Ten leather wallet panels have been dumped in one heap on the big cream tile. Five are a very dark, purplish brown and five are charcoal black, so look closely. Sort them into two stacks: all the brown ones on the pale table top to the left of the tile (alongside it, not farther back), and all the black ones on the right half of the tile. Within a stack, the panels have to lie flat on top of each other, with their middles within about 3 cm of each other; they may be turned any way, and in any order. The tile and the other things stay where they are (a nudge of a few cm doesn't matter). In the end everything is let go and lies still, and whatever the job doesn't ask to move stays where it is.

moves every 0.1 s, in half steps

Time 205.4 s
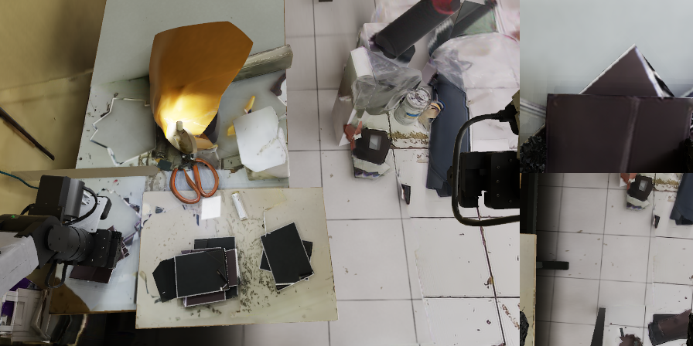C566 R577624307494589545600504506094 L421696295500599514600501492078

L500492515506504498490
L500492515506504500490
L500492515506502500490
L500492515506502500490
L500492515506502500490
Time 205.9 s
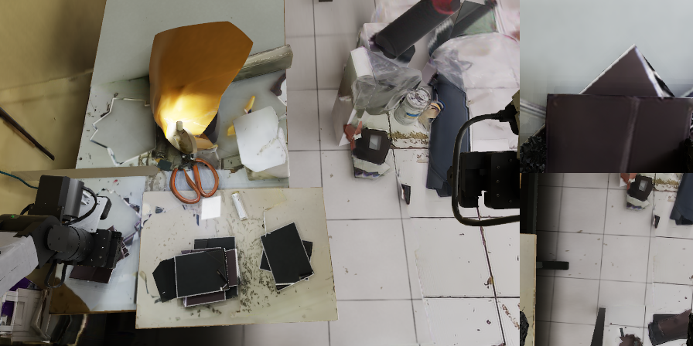C566 R577624307494589545600504506094 L421696295500599514600501491078

L500492515506502500490
L500492515506502500490
L501492512
L500494506
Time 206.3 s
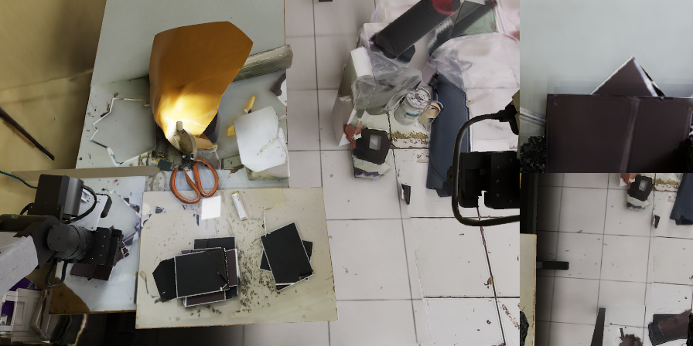C566 R577624307494589545600504506094 L421696296500599517599501490078

L501494502
L501494502
L501494502
L501494502
L501494502
L500496500
hold
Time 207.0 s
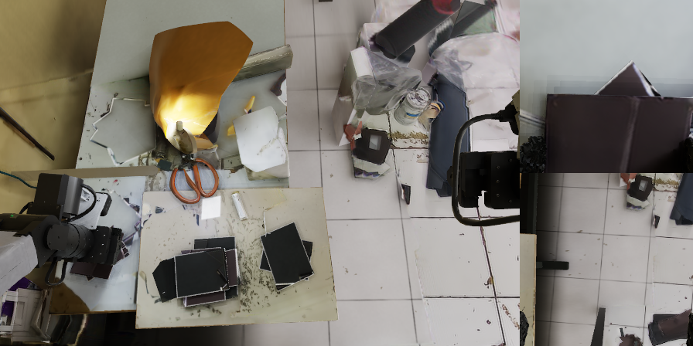C566 R577624307494589545600504506094 L421695297500599517599501490078

hold
hold
L500498500500500500514
L500498500500500500512
L500498500500500500508
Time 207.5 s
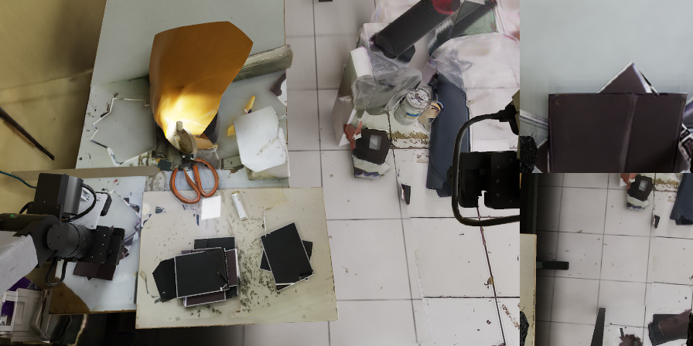C566 R577624307494589545600504506094 L421695297500598517599501490090

hold
hold
hold
L503482497500504500500
L505466496500506500500
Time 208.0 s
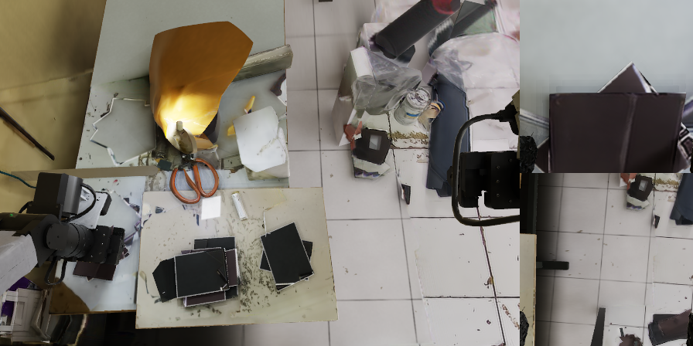C566 R577624307494589545600504506094 L421694297500598518599501490090

L517456493498522501505
L526458489496538501505
L534470480492548502500
L542480474490554501500
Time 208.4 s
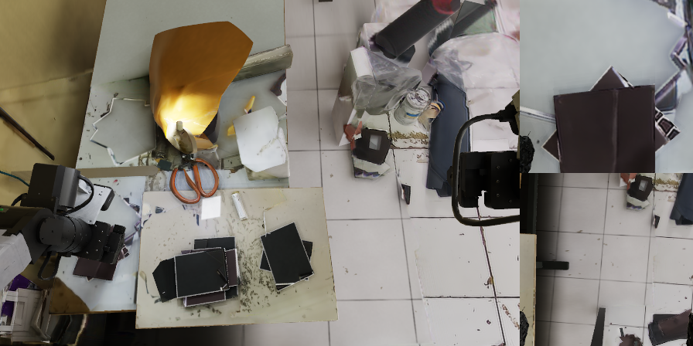C566 R577624307494589545600504506094 L424687298502598519597503476094

L546482472492556500500
L547480474494558500500
L551480475496558499500
L554480477496558499500
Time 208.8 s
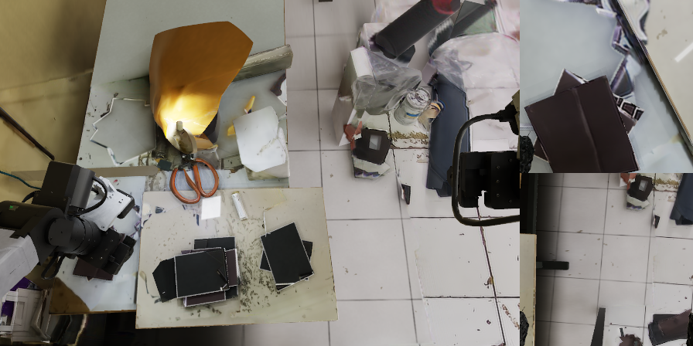C566 R577624307494589545600504506094 L431684296506599516587503451094

L559480475496558499500
L561480474498556499500
L565480473498556499500
L567482471498556499500
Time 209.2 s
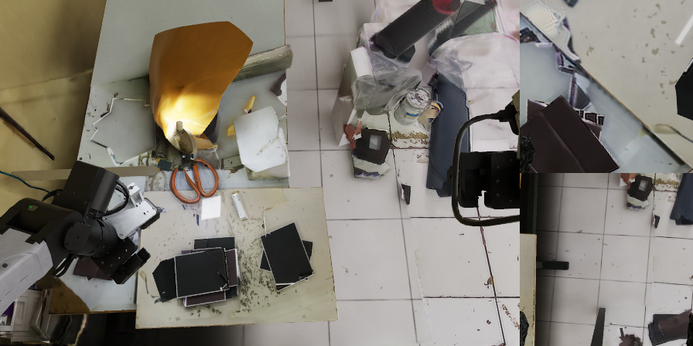C566 R577624307494589545600504506094 L441681293509599514570503428094

L575480471497556497500
L579480470497554497500
L582480467497550497500
L584484466496548499500
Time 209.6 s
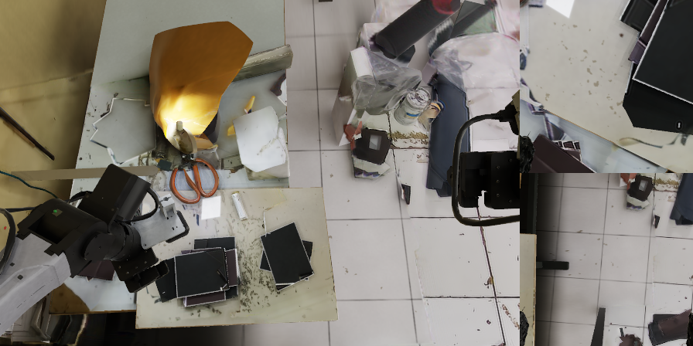C566 R577624307494589545600504506094 L454676290515598514548505412094

L568492468494538500500
L561498473492528502500
L551504473490520503500
L547506474490518503500
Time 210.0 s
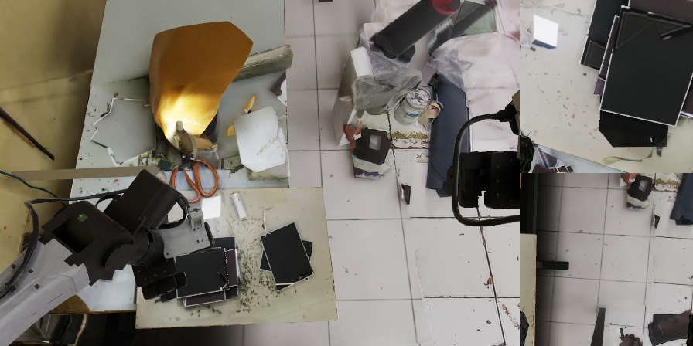C566 R577624307494589545600504506094 L464672287518598512534506406094

L540506478492514502500
L532508481492510502500
L522512483491506505500
L518514484491502505500
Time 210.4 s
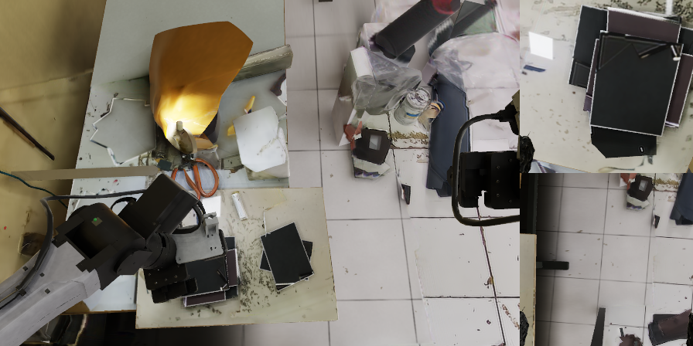C566 R577624307494589545600504506094 L469671286519598512528506404094

L517514487491500505500
L519512486491500505500
L520512488493500504500
L519512486493500504500
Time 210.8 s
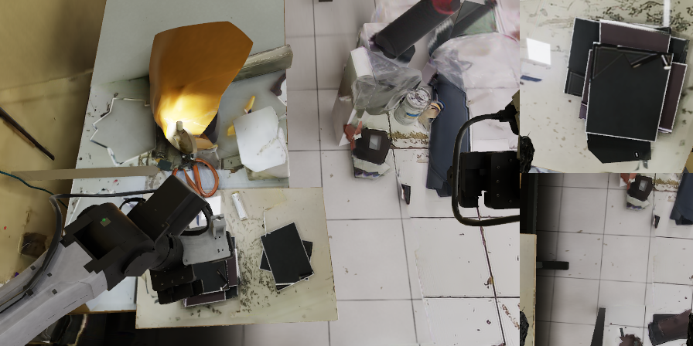C566 R577624307494589545600504506094 L472670285519597511526506404094

L513514488493498504500
L510516491493498504500
L504518493493496504500
L502518493491496505500
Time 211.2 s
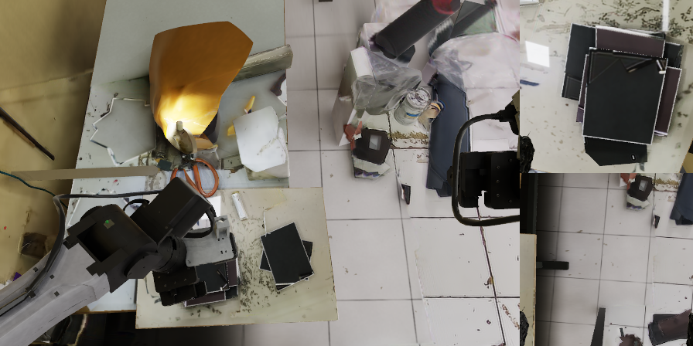C566 R577624307494589545600504506094 L473670284520597511526506404094

L502518493491498505500
L502518493493498506500
L502516493493498504500
L502508493
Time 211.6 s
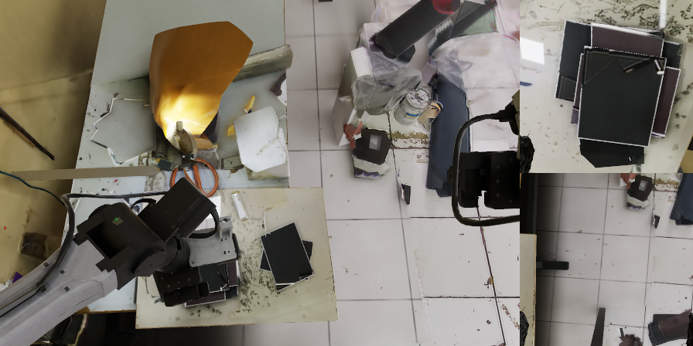C566 R577624307494589545600504506094 L474672284517598509527504404094

L499504496
hold
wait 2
L505520496500504500500
L511538495500506500500
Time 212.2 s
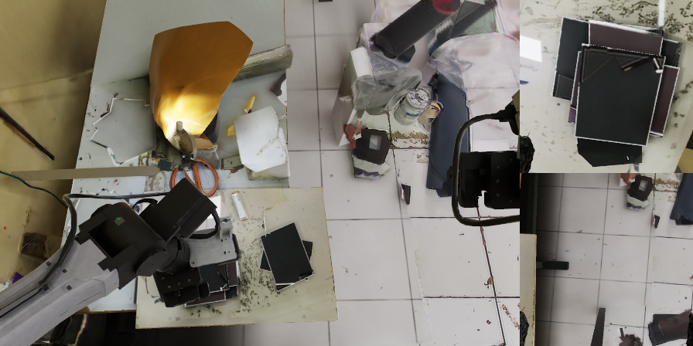C566 R577624307494589545600504506094 L474672283517598508527503404094

L513562494498512501500
L509578495496514501500
L508576500498516499500
L511554503503516495500
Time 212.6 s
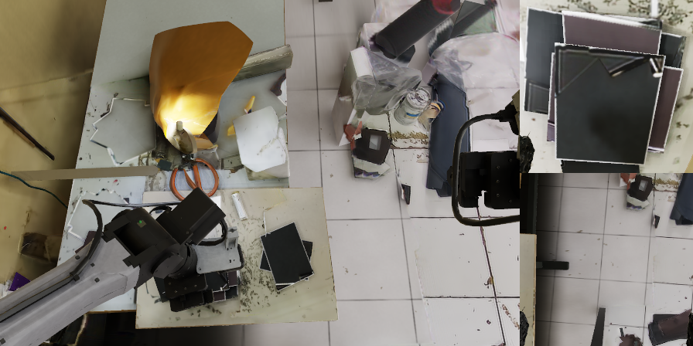C566 R577624307494589545600504506094 L474682281514599502523499403094

L510544506505514495500
L508538506507510494500
L505542505505508495500
L503540503503508497500
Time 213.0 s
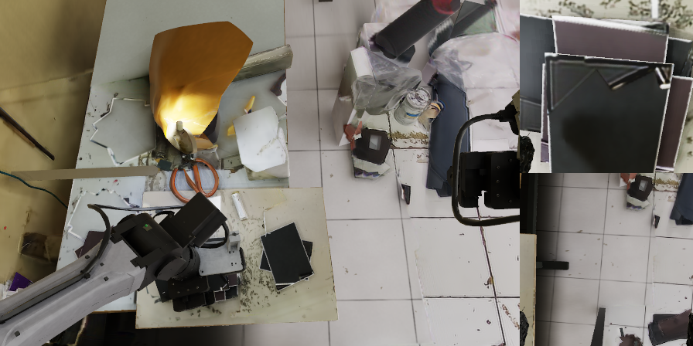C566 R577624307494589545600504506094 L475687282516599503521500402094

L503528503503508497500
L503526503503508497500
L501528502503506497500
L500532500501506498500
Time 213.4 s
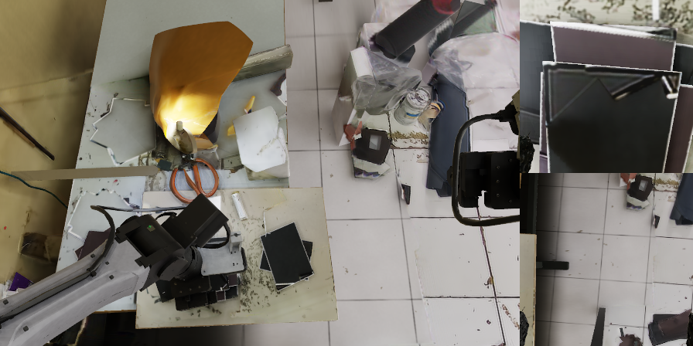C566 R577624307494589545600504506094 L475689282516599504521500402094

L498532499502506499500
L498528501501506498500
L498522499501506498500
L498518499502506499500
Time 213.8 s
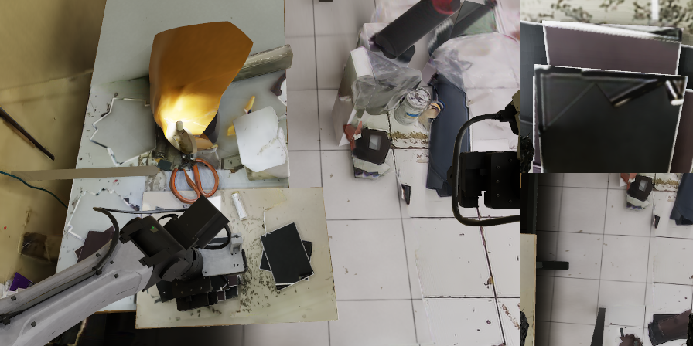C566 R577624307494589545600504506094 L476691282517599503520500402094

L498516499502506499500
L498516499502506499500
L496516499502506499500
L498514499
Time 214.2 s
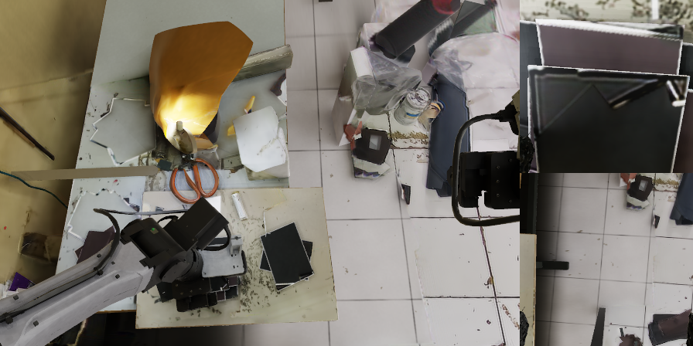C566 R577624307494589545600504506094 L475692282517599503519500402094

L498508501
hold
hold
hold
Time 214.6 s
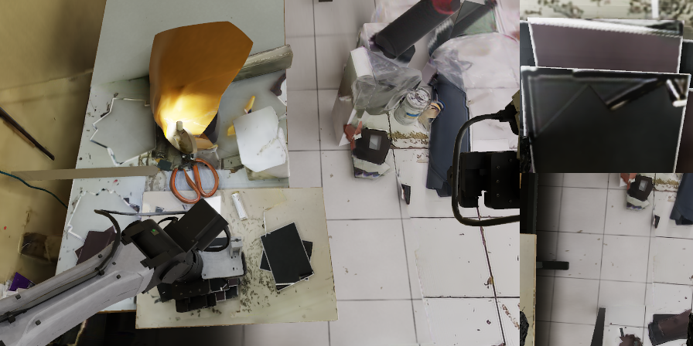C566 R577624307494589545600504506094 L475693282517599503517500402094

L501500504
L500500508
L500500508
L500500508
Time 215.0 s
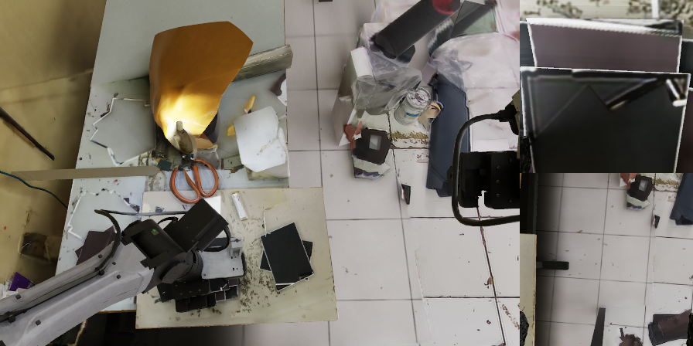C566 R577624307494589545600504506094 L475693282517599503517500401094

L500500508502498499474
L500500508502498499474
L501500502500498500487
L498500501498498501489
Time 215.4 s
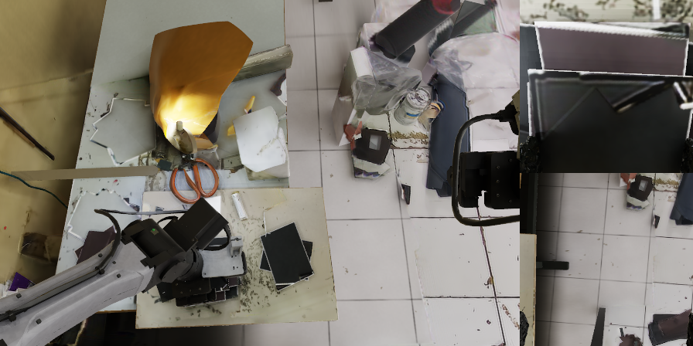C566 R577624307494589545600504506094 L476693283517598504517501401080

L498500501498498501489
L498500501498498501489
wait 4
L502480501
L505462503
L529440508502486499490
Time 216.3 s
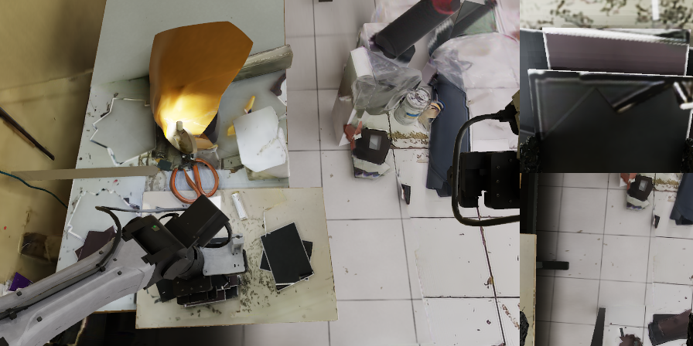C566 R577624307494589545600504506094 L477691284518598504518501402080

L548424507502476501490
L566432506501462502490
L571450501500456506490
L543474496496460509490
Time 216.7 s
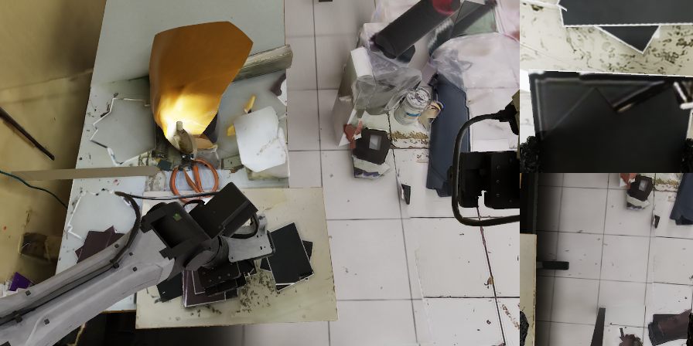C566 R577624307494589545600504506094 L489682287520598507531500405080

L539482499499456511490
L549482505500452508490
L544480508504460507490
L554484508505458505490
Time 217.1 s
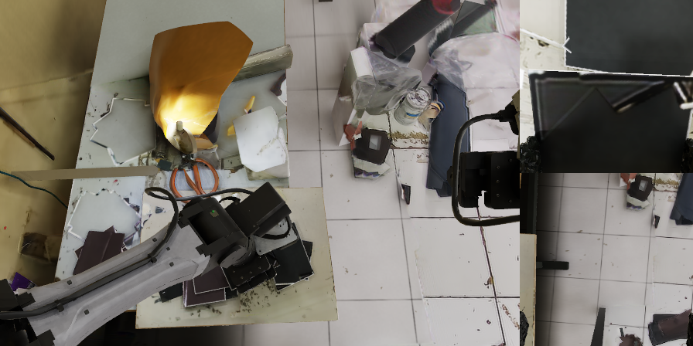C566 R577624307494589545600504506094 L498681288517598508548499412080

L554488508504454505490
L544490508505462505490
L550498509505460505490
L548502507505458505490
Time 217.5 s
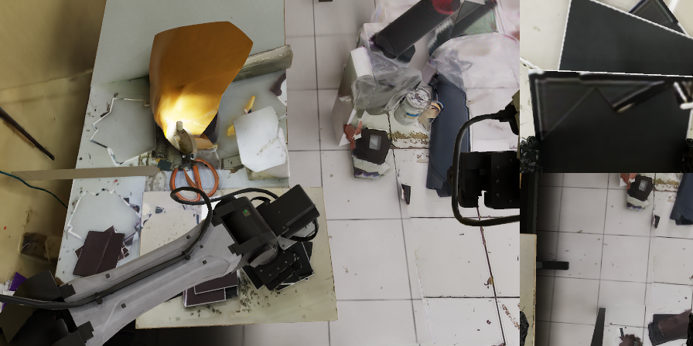C566 R577624307494589545600504506094 L507683291514598511563499422080

L544498510507462504490
L535506505507468504490
L524508504507472504490
L522506504507474504490
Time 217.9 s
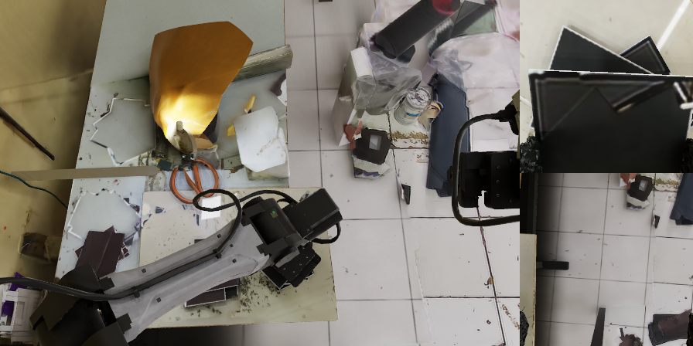C566 R577624307494589545600504506094 L514687292512599512573500432080

L516508504507482502490
L511506503509488502490
L509502504509492502490
L509500502509494502490
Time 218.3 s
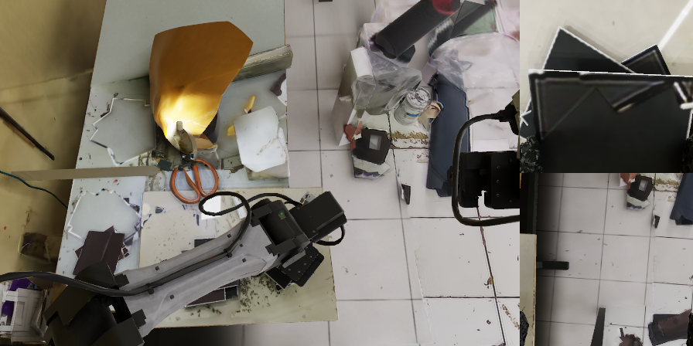C566 R577624307494589545600504506094 L515690292510599512577500436080

L509504502509496502490
L511502503510498499490
L511500503512498499490
L509502504510498499490
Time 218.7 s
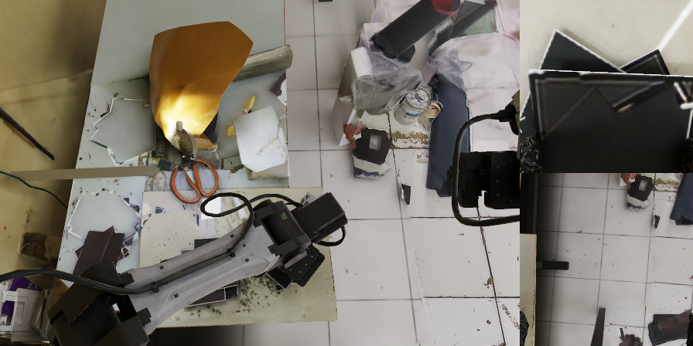C566 R577624307494589545600504506094 L515691292510599512577500437080

L506506500511498501490
L502508499509498502490
L501506498509498502490
L499504496507498504490
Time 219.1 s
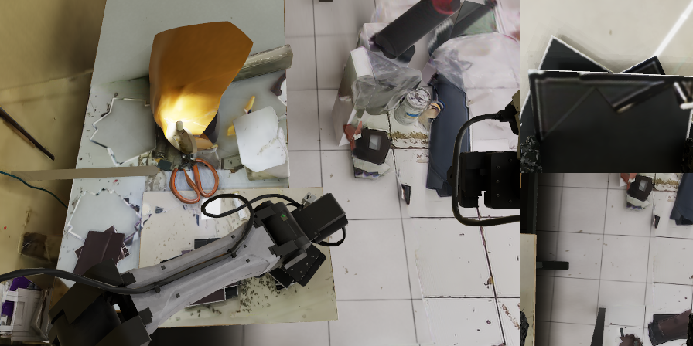C566 R577624307494589545600504506094 L516691293511599513578500437080

L499502498507498504490
L499502498507498504490
L501500498507498502490
L501498498507500502490
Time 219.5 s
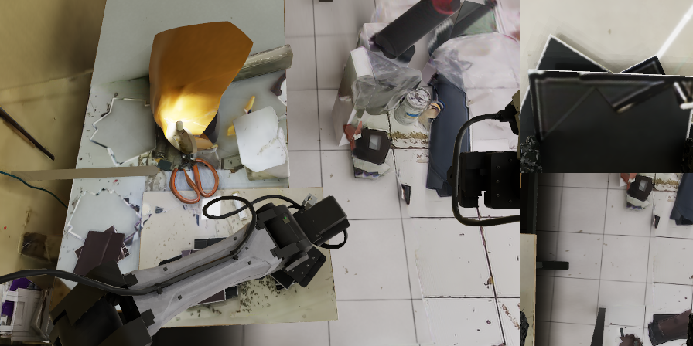C566 R577624307494589545600504506094 L516692292510598515578502437080

hold
hold
L499496502
L499496502
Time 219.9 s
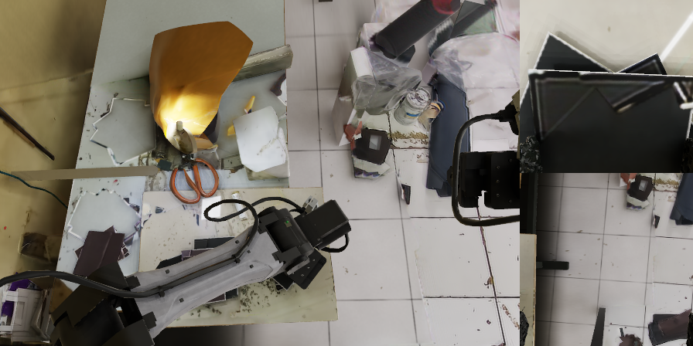C566 R577624307494589545600504506094 L516692292508598516578504437080

L500494500
L500494500
L500494500
L501494502
L501492502499500498514
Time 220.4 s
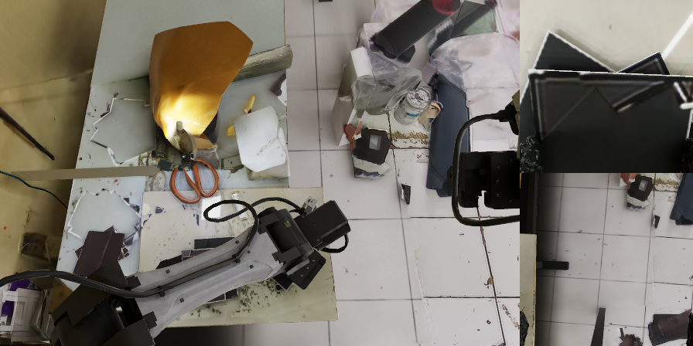C566 R577624307494589545600504506094 L516693292508598516578504437081

L502492501499500498512
L502492499499500498508
L502492499
L502492499
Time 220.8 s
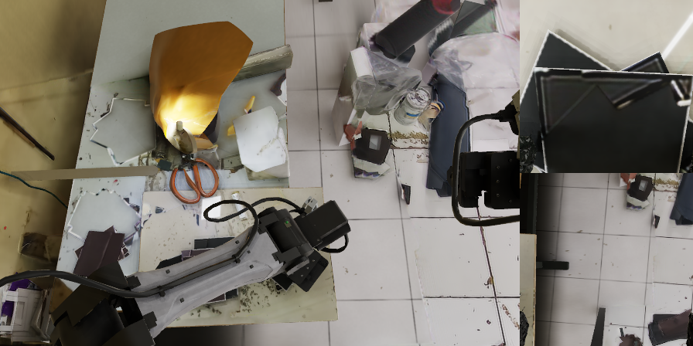C566 R577624307494589545600504506094 L516693292508598516578504437091

L502492499
L499476498499498498500
L497458497499494498500
L486446494499480498500
L474432491499464496500
L459432489499454496500
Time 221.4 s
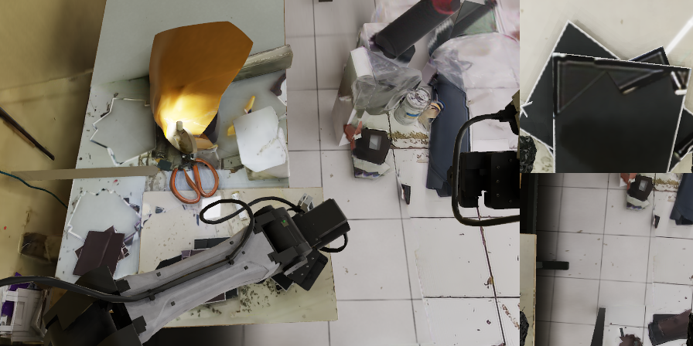C566 R577624307494589545600504506094 L515688291509598517583502445091

L446442486498448499500
L430460480497446503500
L416478474496444507500
L405484473494442508500
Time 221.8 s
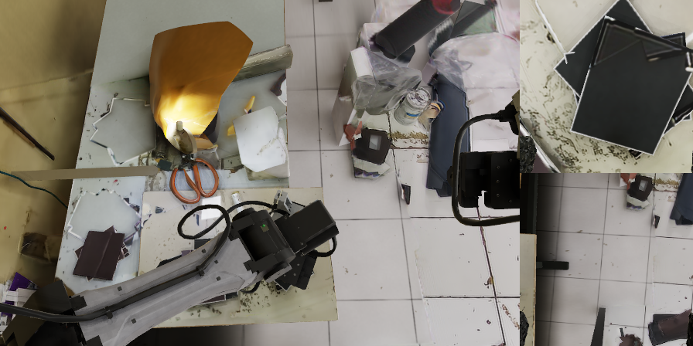C566 R577624307494589545600504506094 L507680288507598518594499466091

L400480476496442507500
L396476477499444504500
L392476478500446506500
L405482481500456506500
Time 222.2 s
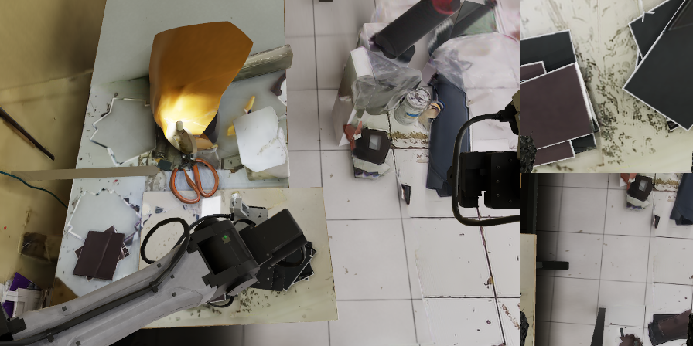C566 R577624307494589545600504506094 L494676284504598518600498491091

L415488485500464506500
L421494485500472508500
L427496485500478508500
L437494489500482508500
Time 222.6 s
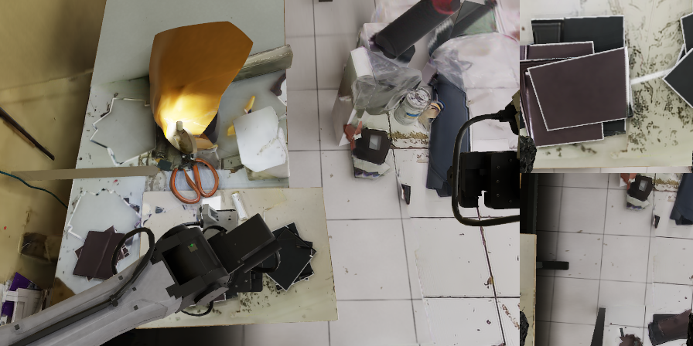C566 R577624307494589545600504506094 L485674282502598518600497503091

L443496491498486509500
L453500495499488511500
L454502492499492511500
L456502492499494511500
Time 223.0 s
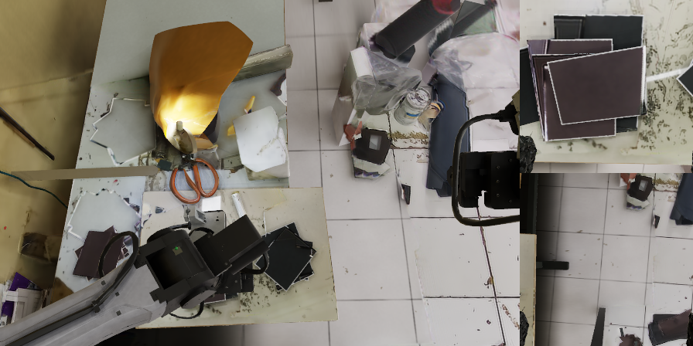C566 R577624307494589545600504506094 L482673281502598519600497507091

L456500492499494511500
L457498493498494509500
L454500492498494509500
L456502492499494511500
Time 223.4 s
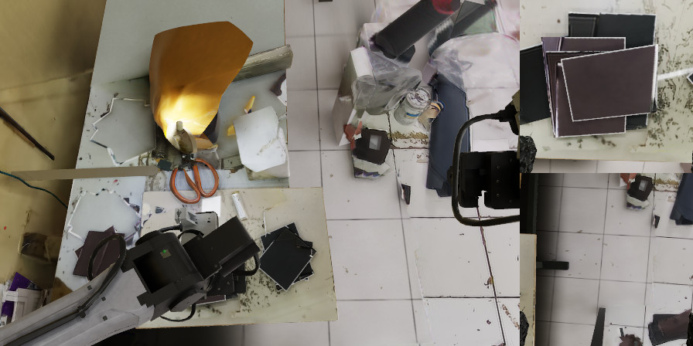C566 R577624307494589545600504506094 L479673280502598519600496508091

L465502493499496511500
L472504495497496511500
L472506495497496511500
L472506495497496511500
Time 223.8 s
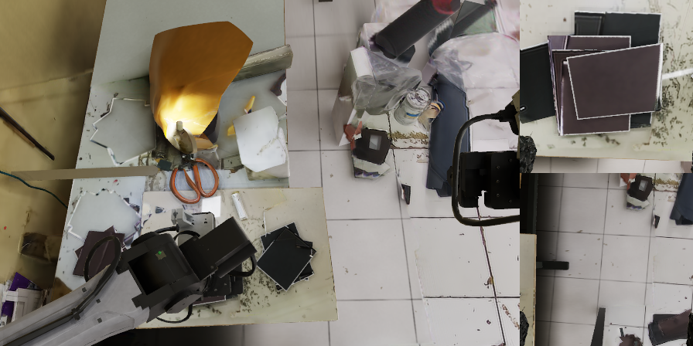C566 R577624307494589545600504506094 L478672280501598519600497509091

L474506497498496509500
L477504498498498509500
L482504497498498507500
L491500498
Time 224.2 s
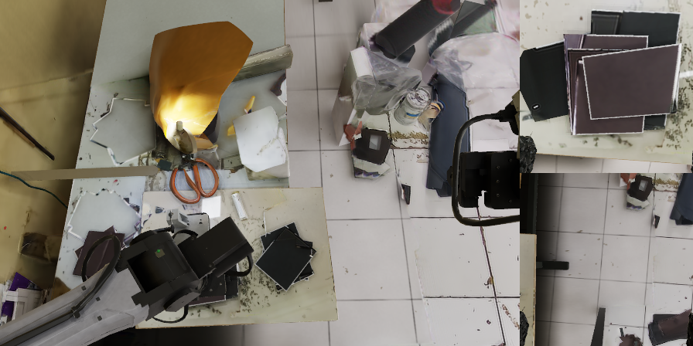C566 R577624307494589545600504506094 L475673279497598518599501510091

hold
hold
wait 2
L510508507499510498500
L518516514500520500500
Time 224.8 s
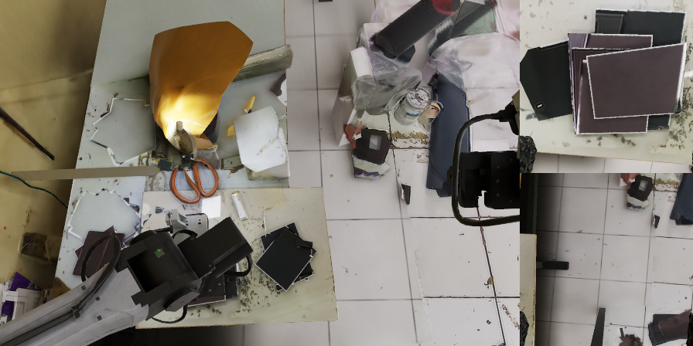C566 R577624307494589545600504506094 L474673279497598518600502510091

L523520516498536501500
L530526519496550499500
L532530518496558499500
L535532515495562497500
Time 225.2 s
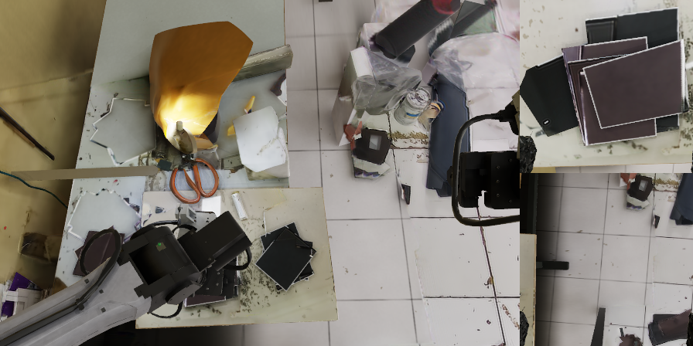C566 R577624307494589545600504506094 L474674281497598518600504491091

L538530510495566495500
L535532507493568496500
L533534507493568496495
L533534505493568496495
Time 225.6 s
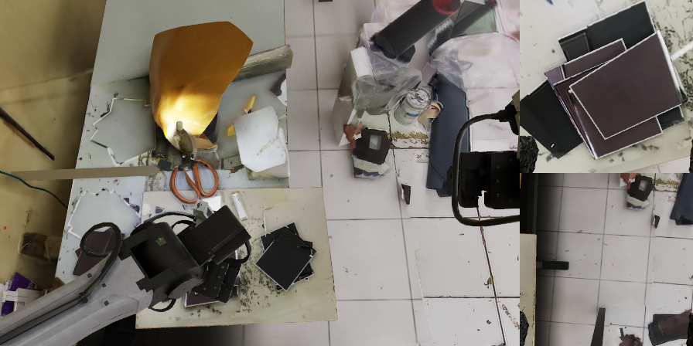C566 R577624307494589545600504506094 L476676283501599516593505464088

L532534503493570496500
L532534503495570495500
L532534503494570493500
L532534503496570493500
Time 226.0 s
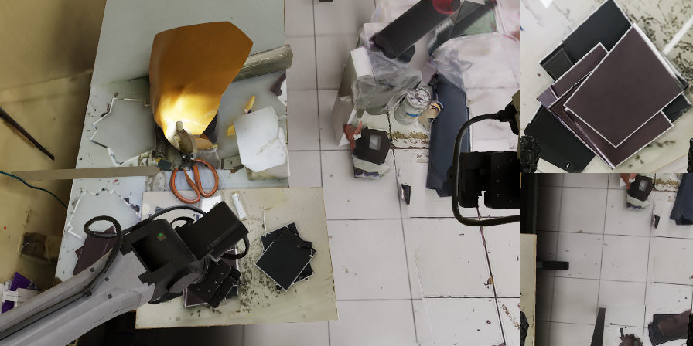C566 R577624307494589545600504506094 L477678283505599514579505439087

L532534503495568491500
L534534503497570490500
L534534503497570490500
L534534503497570490500
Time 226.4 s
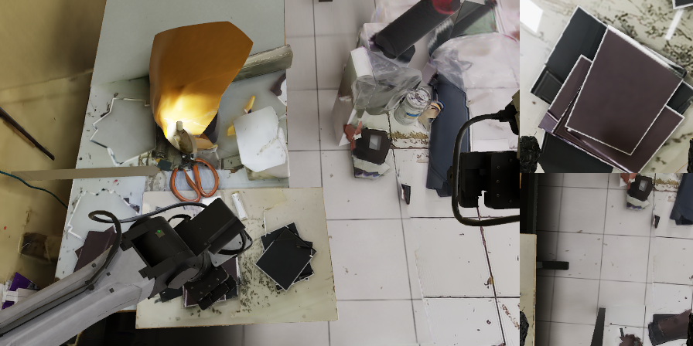C566 R577624307494589545600504506094 L478681283509599512558505419087

L534536501499570490500
L532538502499568488500
L532544502499556488500
L532546503497544488500
